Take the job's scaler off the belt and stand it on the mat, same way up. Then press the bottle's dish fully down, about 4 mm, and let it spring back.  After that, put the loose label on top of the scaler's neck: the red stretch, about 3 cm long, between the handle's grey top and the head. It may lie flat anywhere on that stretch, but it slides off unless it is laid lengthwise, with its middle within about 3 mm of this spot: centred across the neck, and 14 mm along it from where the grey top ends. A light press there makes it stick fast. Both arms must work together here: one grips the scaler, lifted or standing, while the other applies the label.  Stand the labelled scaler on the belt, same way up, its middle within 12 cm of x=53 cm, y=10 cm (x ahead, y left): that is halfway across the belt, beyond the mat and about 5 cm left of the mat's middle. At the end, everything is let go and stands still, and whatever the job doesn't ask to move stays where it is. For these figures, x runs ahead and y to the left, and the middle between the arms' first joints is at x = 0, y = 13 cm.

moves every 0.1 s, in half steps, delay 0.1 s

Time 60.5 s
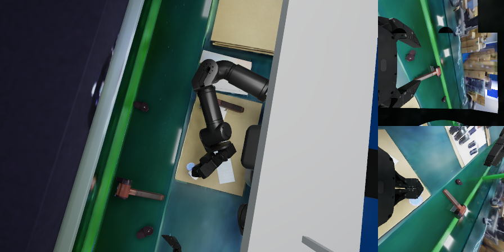C579 R509798244454580462436499577000e526732350 L462770172434559546557500582108e578764141

R502506501
R502506501
R502506501
R502506501
R502506501
R502506501
R502506501
R502506501
R502506501
R502506501
R502506501
R502508501
R502510501
R502510501
R503510503
R503510503
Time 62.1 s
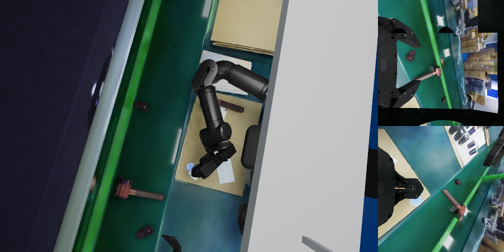C579 R509798243453580462436499577000e526732350 L462770172434559546557500582108e578764141

R503510503
R503510503
R503510503
R503510503
R503510503
R503510503
R503510503
R503510503
R503510503
R503510503
R503500503
R503490503
R502478501
R498468501
R496464499
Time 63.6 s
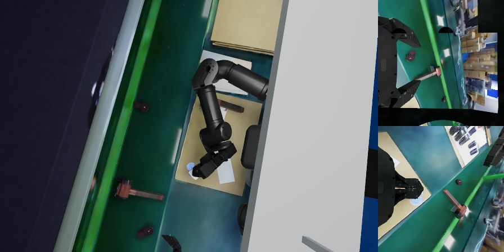C579 R510796244455581463436500577000e526730350 L462770172434559546557500582108e578764141

R493470498
R485476504497502505540
R480478511494504508540
R475478515494508508540
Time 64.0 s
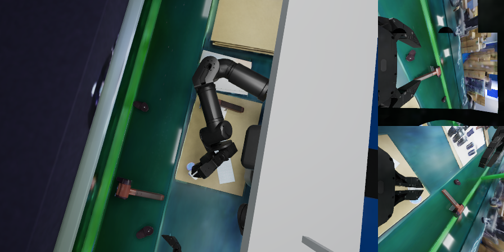C579 R508791245452579462437499577026e526728351 L462770172434559546557500582108e578764141

R477480514494508508540
R475478515494508508535
R477480516494508508523
R480482511496506507511
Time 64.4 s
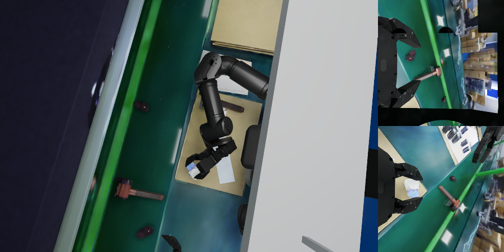C579 R504788248446575462441499581069e528729355 L462770172434559546557500582108e578764141

R483490513496508507500
R477490516494510510500
R479494522494508508500e514500523
R477494523492508508500e515498525
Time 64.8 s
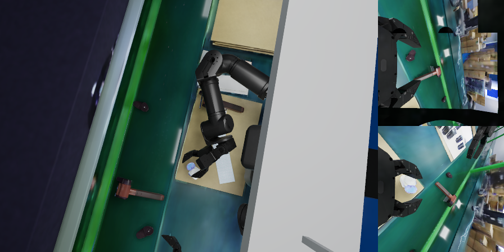C579 R500787251441571462445499584072e530730358 L462770172434559546557500582108e578764141

R475492523492510510500
R482494519496508507500
R485496521496508507500
R484494525494510510500
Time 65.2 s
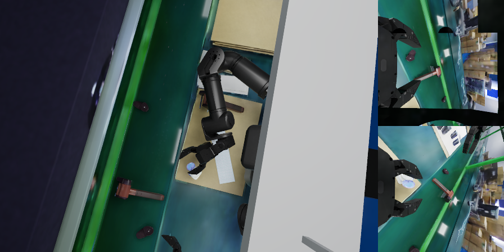C579 R496786255434565463450499587072e534731362 L462770172434559546557500582108e578764141

R484498527494510510500
R484498527494508510500
R484500527494510510500
R489498520496508507500
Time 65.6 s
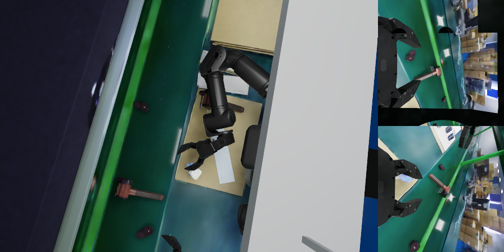C579 R493785260427559465456499590072e537734366 L462770172434559546557500582108e578764141

R493500520496506507500
R491498527494508510500
R492504531494510510500
R492502531494510510500
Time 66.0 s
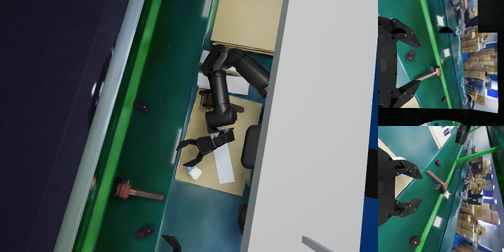C579 R491785264422553467460499592072e541737369 L462770172434559546557500582108e578764141

R494504531496508509500
R493502527496508507500
R497502528496508507500
R499502529496508509500
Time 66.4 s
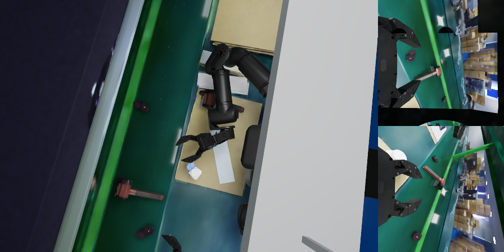C579 R490786271417546470466499594072e546741373 L462770172434559546557500582108e578764141

R502504531498508507500
R502504531498508507500
R502502531496508509500
R502506532496508509500
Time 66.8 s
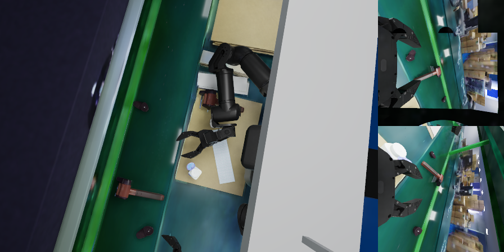C579 R490787276412540473470499596072e551744376 L462770172434559546557500582108e578764141

R502506532498508507500
R504506532497506505500
R506504530498506507500
R510506530500506506500
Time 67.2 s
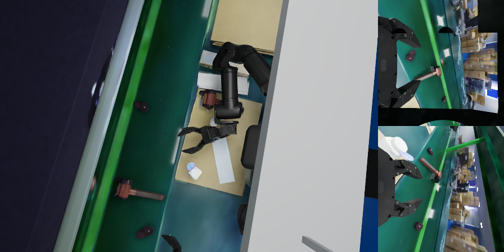C579 R492788282409535476474500597072e557746378 L462770172434559546557500582108e578764141

R510506530499506504500
R508504531499508504500
R510502528498508507500e534514512
R510504528498506507500e538514513
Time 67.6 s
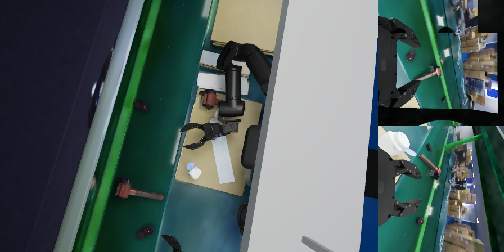C579 R494789287408532480478499598072e561747380 L462770172434559546557500582108e578764141

R508508529499506504500
R510504528499506504500
R513502527499506502500
R516504529499506502500
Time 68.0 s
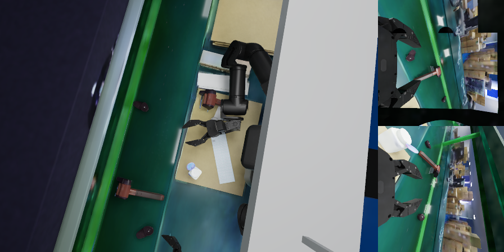C579 R496790293406529483482499598072e568748383 L462770172434559546557500582108e578764141

R515502525499506504500
R515504527501506502500
R515504527501506502500e536502509
R515502527499506504500e537502509
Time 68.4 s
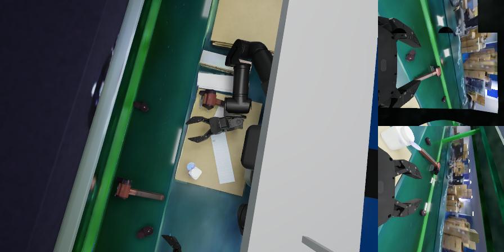C579 R500791298405527486486499599072e573748384 L462770172434559546557500582108e578764141

R515502525
R515504525499504502500
R517502525501506502500
R517504525
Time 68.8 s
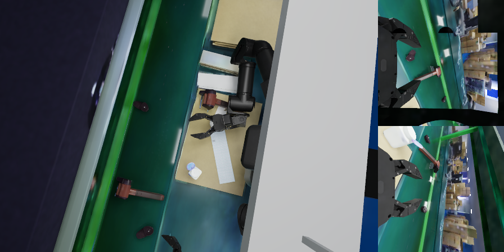C579 R503791302404525489488500599072e579748386 L462770172434559546557500582108e578764141

R516500523501504502500
R519500524499506502500
R519502524498506501500
R519504526
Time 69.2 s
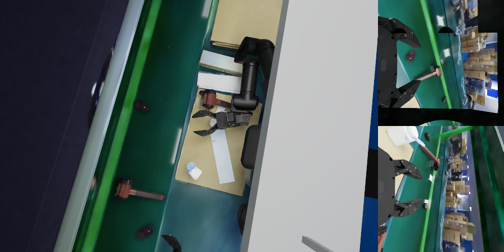C579 R507792306403525492492500600072e583747387 L462770172434559546557500582108e578764141

R517502525501504502500
R518502522501506502500
R518502522500506500500e530496504
R521500523500506500500e535492505
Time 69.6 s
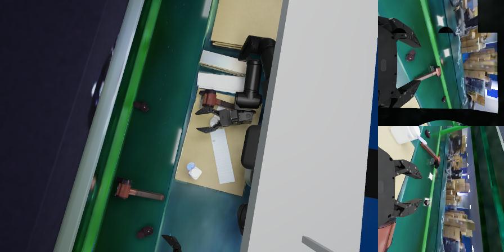C579 R511793311403524495495500600072e588745388 L462770172434559546557500582108e578764141

R521498523
R520500522500504500500
R520500522499506498500
R520500522
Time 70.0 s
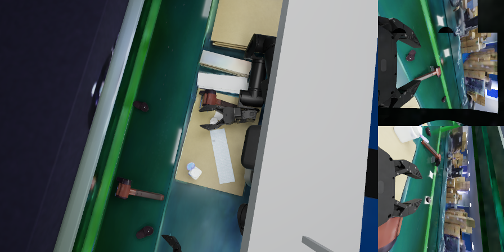C579 R516793315403525498498499600072e593744389 L462770172434559546557500582108e578764141

R518498520500504500500
R520500522502506499500
R520500522
R522498519499504498500
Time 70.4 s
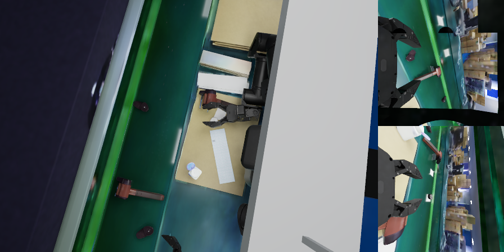C579 R520794319403526501501499600072e596741390 L462770172434559546557500582108e578764141

R522500521499506498500
R522498521
R520500522499504498500
R520500522501506498500
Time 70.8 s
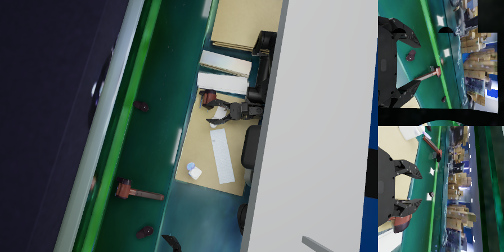C579 R525794323404528504504500600072e600739390 L462770172434559546557500582108e578764141

R519496518
R521498517499504498500
R522500521499506498500
R522496521499506498500
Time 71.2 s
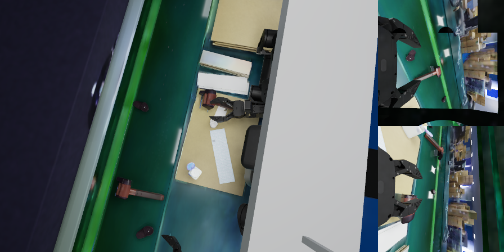C579 R530794326405529508508500600072e603736391 L462770172434559546557500582108e578764141

R522498519499506496500
R524498519499506496500
R524496519
R522496519499504498500
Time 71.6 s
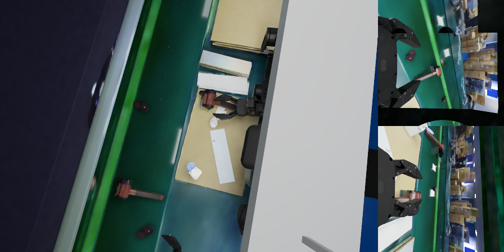C579 R534794330406532510511500599072e606733391 L462770172434559546557500582108e578764141

R520500520501506498500
R511498511
R511496510499502498500
R514496513
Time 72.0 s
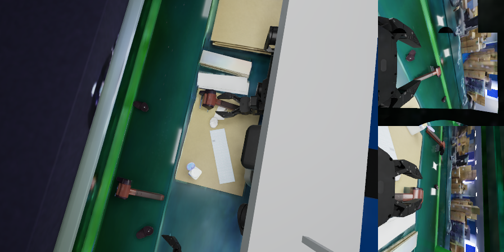C579 R538794333407534513514499599072e608731391 L462770172434559546557500582108e578764141

R516496512499504498500
R513498511
R511496510499504498500
R511496510
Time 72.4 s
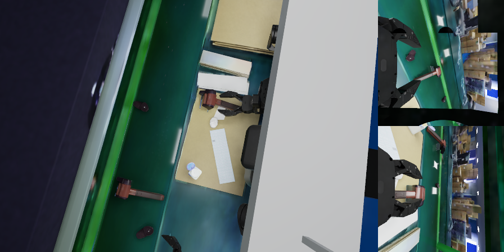C579 R541794335408536515516499599072e610728391 L462770172434559546557500582108e578764141

R511496510
R509496510500502500500
R508498508
R506496507500502500500
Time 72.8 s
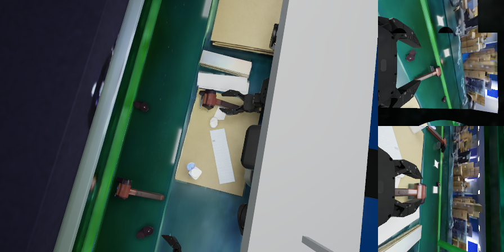C579 R543794336408536516517499599072e611726391 L462770172434559546557500582108e578764141

R506498507
R506498507
R504498507500502500500
R504498507
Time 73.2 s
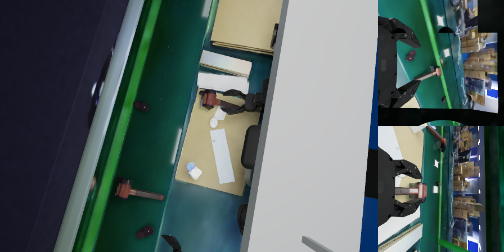C579 R544794337409537517518499598072e611726391 L462770172434559546557500582108e578764141

R503496505
R505496505500502500500
R506496507
R503496505500502500500
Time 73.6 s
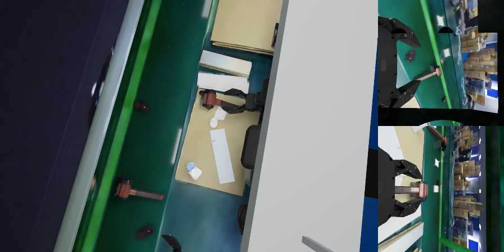C579 R546794338409538518519499598072e612725391 L462770172434559546557500582108e578764141

R503498505
R503496505500502500500
R506496507
R503496503
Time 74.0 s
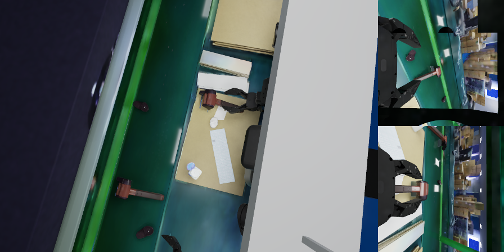C579 R547794338409538518520499598072e613724390 L462770172434559546557500582108e578764141

hold
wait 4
R495510503499498498500
R493522504499496498500
R493528506499494498500
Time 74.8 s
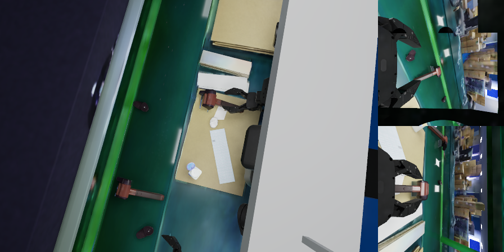C579 R547795339410539518519499598072e613724390 L462770172434559546557500582108e578764141

R492528502498494499500
R493528506499494498500
R492528502500494500500
R493528504498494501500
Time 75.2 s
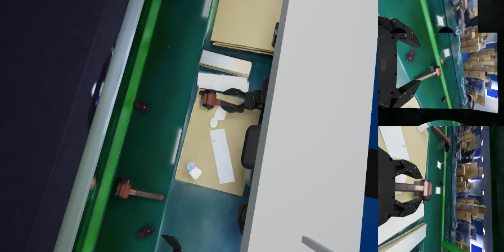C579 R546801340410540513514499599072e612725391 L462770172434559546557500582108e578764141

R492520502
R494520500499502498500
R492526494501506498500
R492528492501506498500
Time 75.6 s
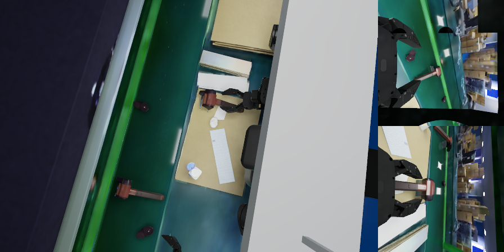C579 R545806341410542514515499599072e609730391 L462770172434559546557500582108e578764141

R492528492499506498500
R492526494499506498500
R494526493500504500484
R497526495500502500484
